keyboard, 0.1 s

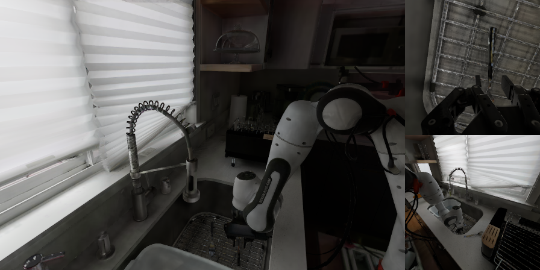R 160 735 619, 0 100 0, -99 0 16, 39. Camera 549, 0 36 93, 100 0 0

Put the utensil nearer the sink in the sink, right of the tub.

> r12 x1
